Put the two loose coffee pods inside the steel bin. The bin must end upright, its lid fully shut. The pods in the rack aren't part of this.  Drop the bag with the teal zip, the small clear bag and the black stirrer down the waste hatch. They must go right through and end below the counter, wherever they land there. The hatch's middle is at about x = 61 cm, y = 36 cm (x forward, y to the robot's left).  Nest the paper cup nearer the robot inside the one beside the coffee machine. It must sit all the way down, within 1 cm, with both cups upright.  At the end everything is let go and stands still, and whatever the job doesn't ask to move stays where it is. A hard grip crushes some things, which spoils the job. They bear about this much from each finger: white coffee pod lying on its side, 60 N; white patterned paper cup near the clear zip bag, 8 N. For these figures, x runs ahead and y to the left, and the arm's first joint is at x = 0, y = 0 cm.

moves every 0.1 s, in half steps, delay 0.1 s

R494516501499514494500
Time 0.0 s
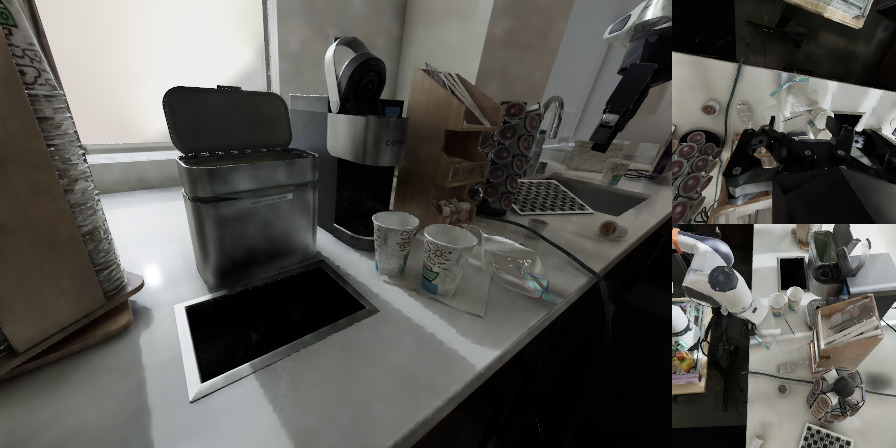C525 R608514366474596495428477434088e656432255

R486532501499526490500
R476558504498548480500
R469578505498564472500
R467594507497574466500
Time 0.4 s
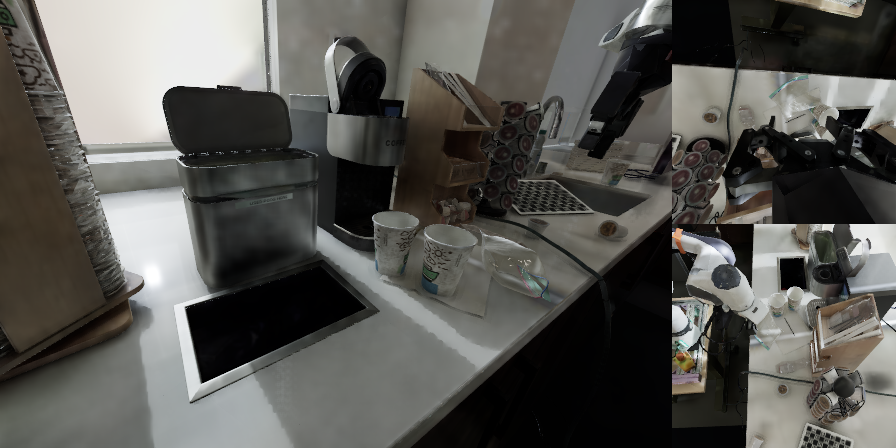C525 R605518366477597496419479445088e655432256

R467598509497578466500
R471600512497580464500
R473598514497582464500
R473596516497582464500
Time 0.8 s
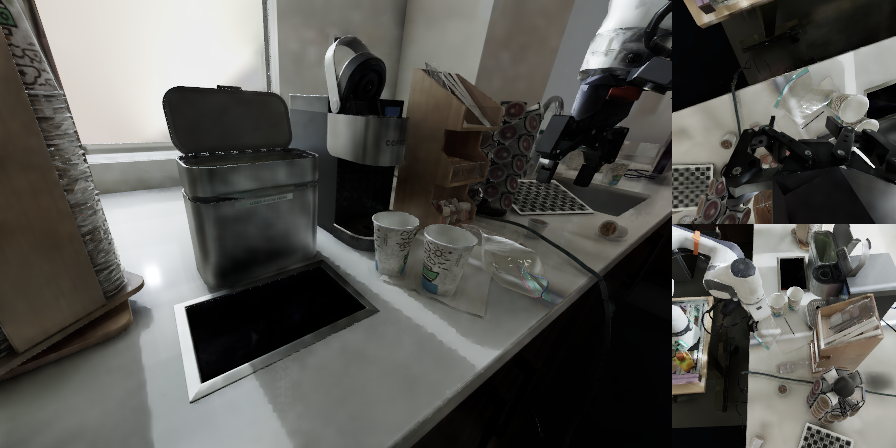C525 R598532365493600499402493480088e647431260

R470596518497582466500
R476594518499580466500
R480590522499578466500
R488592523500556476500
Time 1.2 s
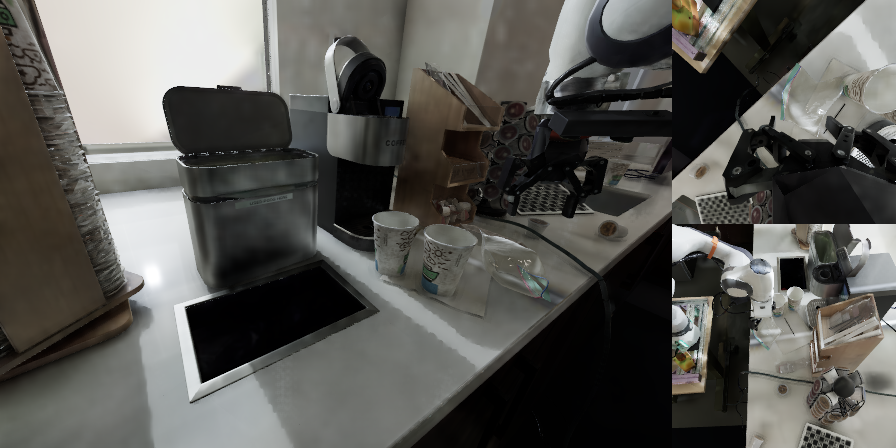C525 R593546363508600496402509520088e638430270

R494596524501534484500
R504582522501516492500
R510566519503508494500
R511538517502506496500
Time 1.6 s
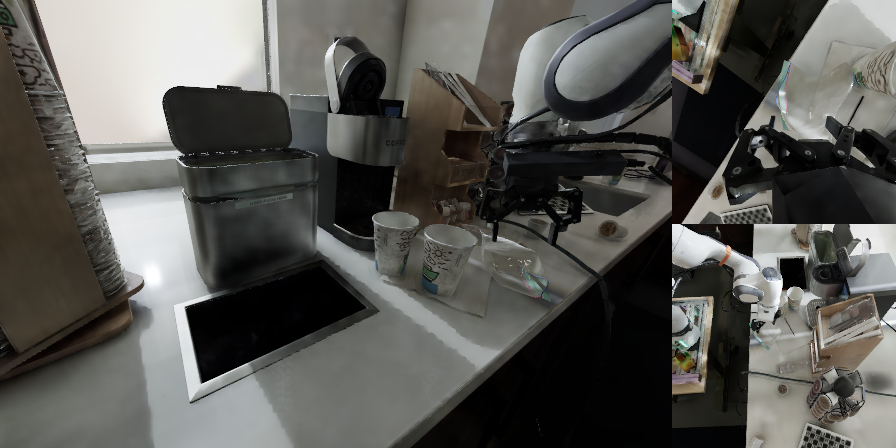C525 R592560364515599492408516536088e632432280

R507516513
R505504510
R505498510
R505498510
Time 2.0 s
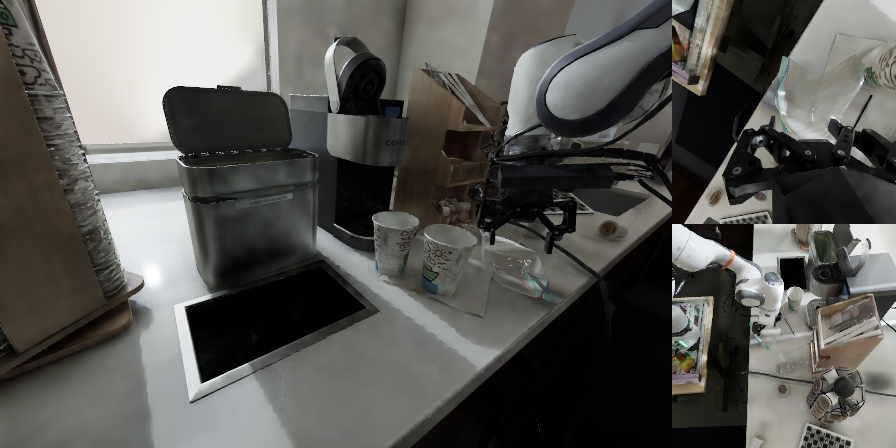C525 R592563365515599492409517538088e630433283

R505498510
R503498508
R501498506
hold
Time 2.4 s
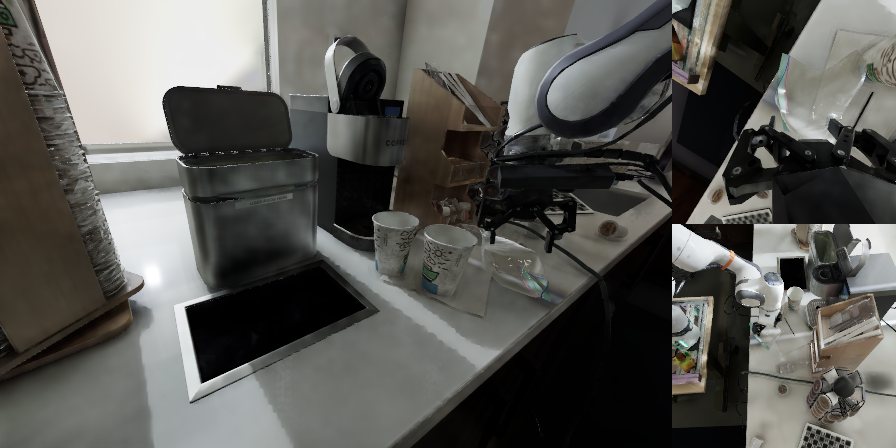C525 R593563366516598493409517539088e630433283

hold
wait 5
R506520499
R510540497
R514562497500498500500
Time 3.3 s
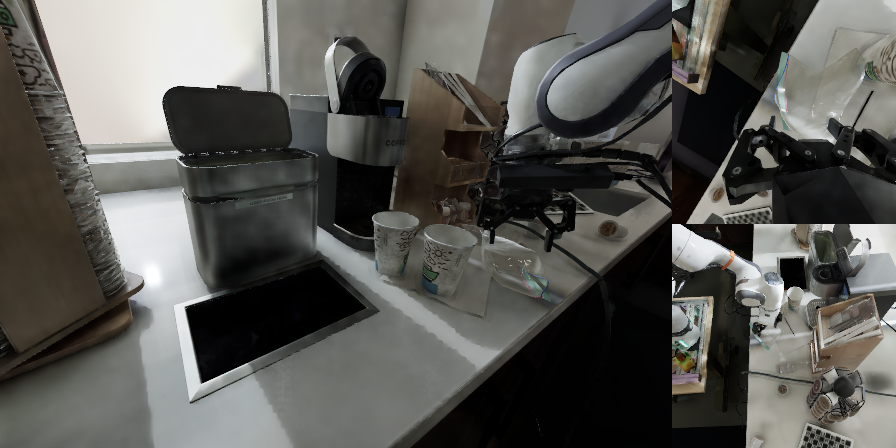C525 R593564367516598493409517539088e630433284

R519578494
R517572491
R517560491
R512538495
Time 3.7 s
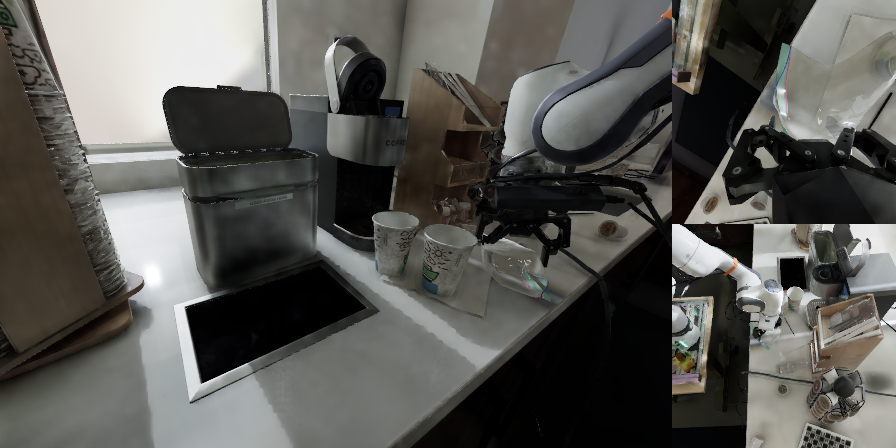C525 R595574366516598493409518538088e628434288

R508520497
R506508497
R506502497
R506502497500498500460
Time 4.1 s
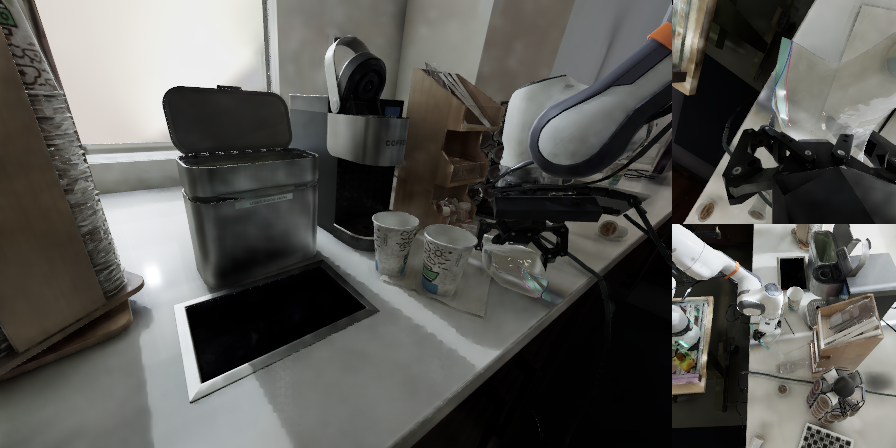C525 R595576366516598493409518538088e627435290

R506504495500498500460
R504504494500498500460
R503502494500498500460
R500500496500498500460
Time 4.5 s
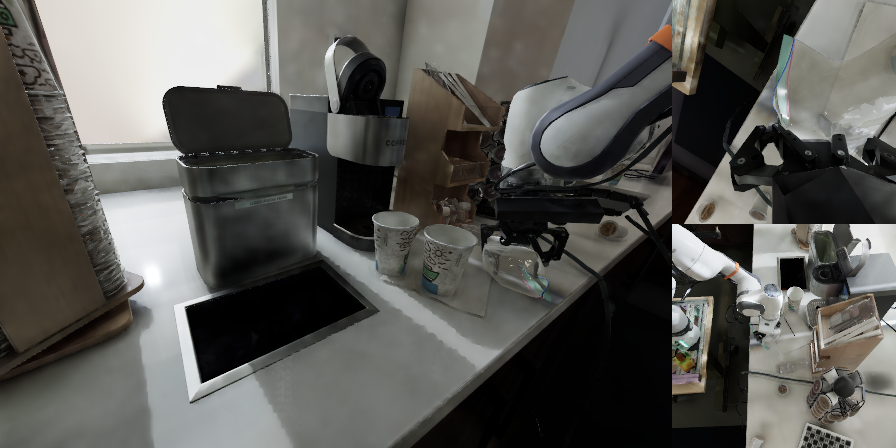C525 R596576366516598493409518538063e627435290

R499502494500498500460
R499502494500498500460
R499502494500500500460
R499502494
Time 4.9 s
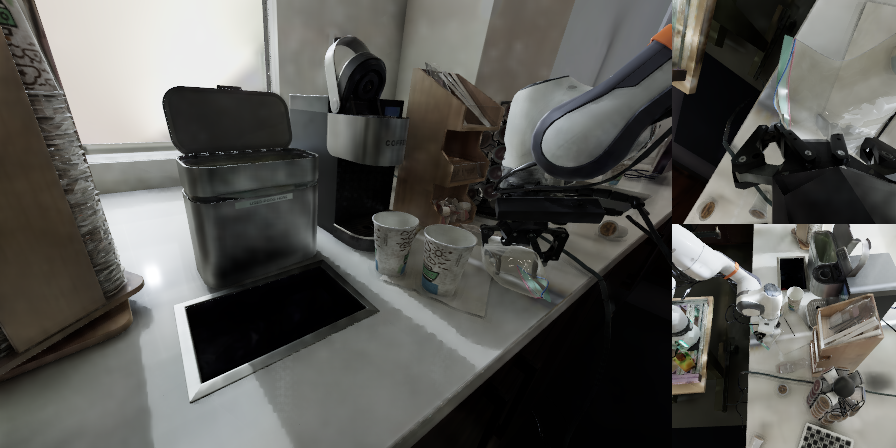C525 R596576366517598494409518538060e627435290

R500502496
hold
hold
R514480495
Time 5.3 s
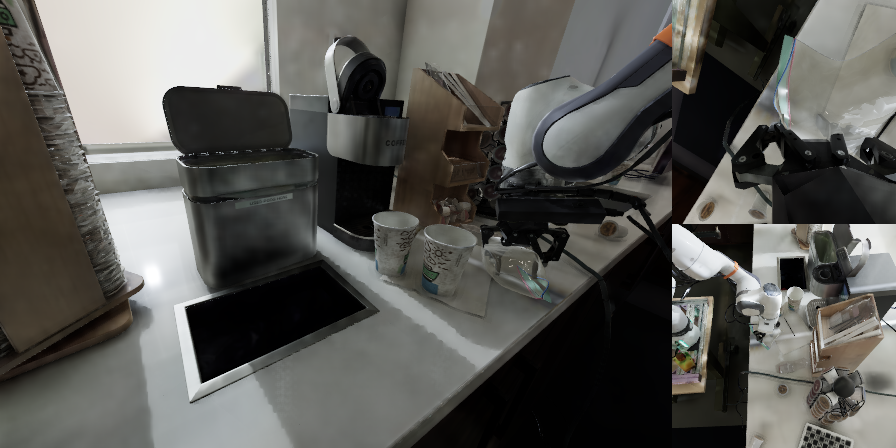C525 R596576366516598494409518537060e627435289

R527456492
R535426491
R539396493
R531350495
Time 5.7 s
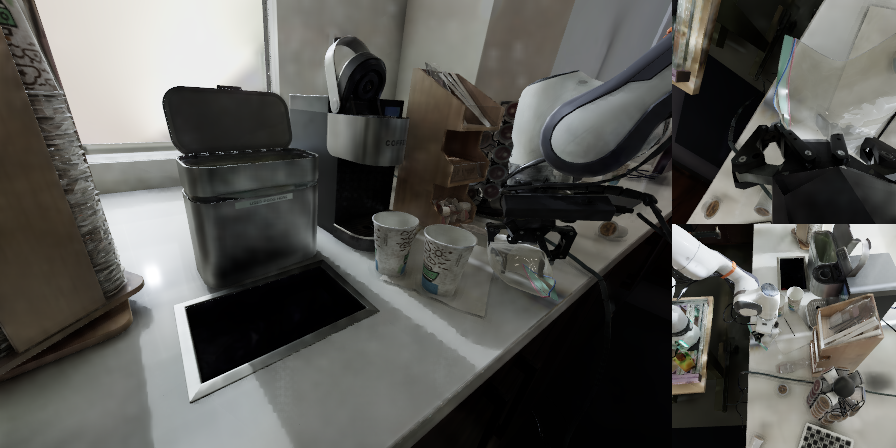C525 R598573365516598494409517538060e630434286

R521316494
R479310486500506502490
R438314479499514506490
R379368460501526508490
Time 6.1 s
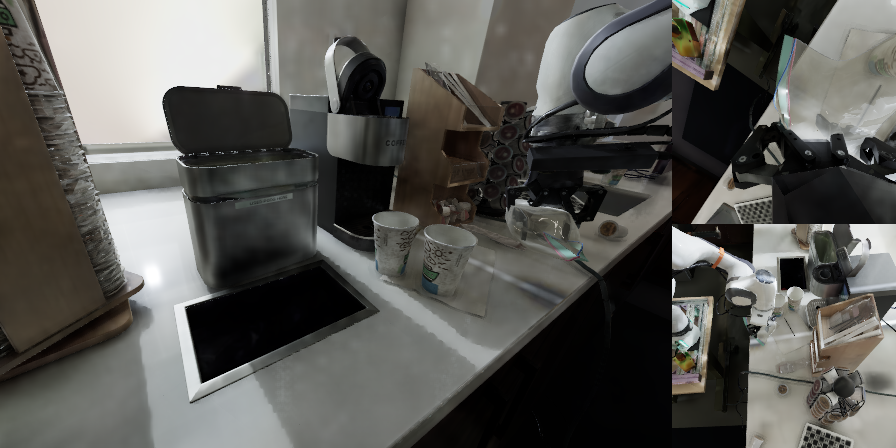C525 R601552364516599495410517539060e636431274

R336420448501536510490
R312462440501544510490
R304484439501546510490
R302490445501548510490
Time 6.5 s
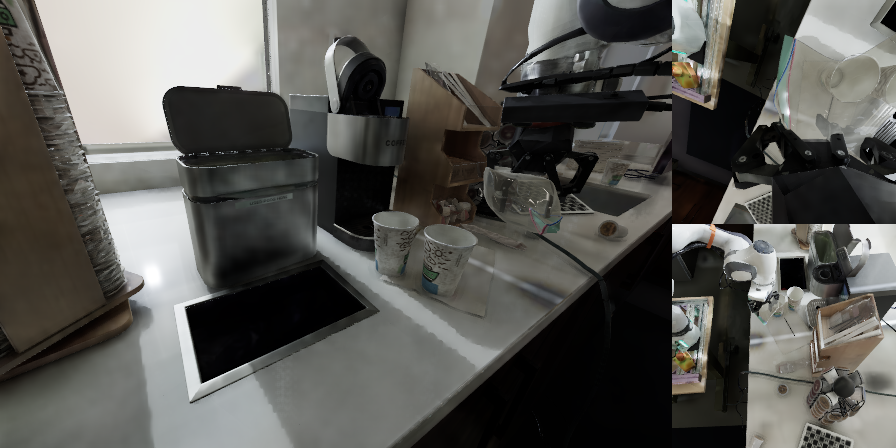C525 R576539355510599497418510556060e636430267

R299492455503550512490
R295492460503550512490
R290494462501550514490
R286500468499544512490
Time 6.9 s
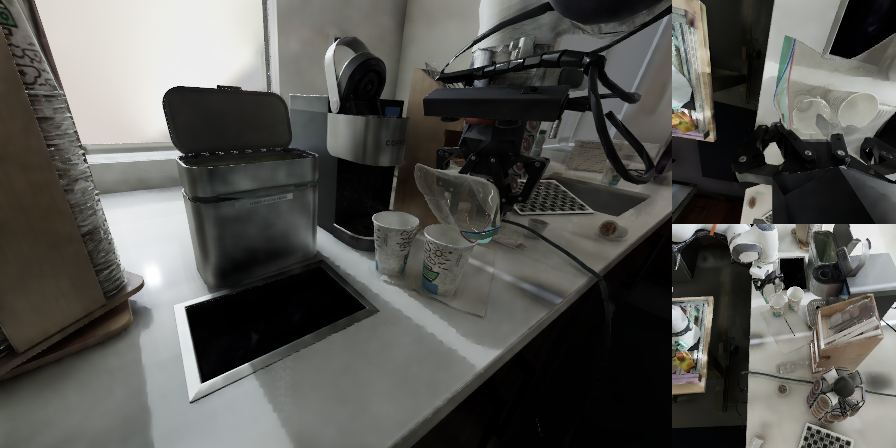C525 R552539347506600500430504571060e631431270

R283506474499540512490
R280516485497528508490
R279524497496518504490
R284538510496510502490
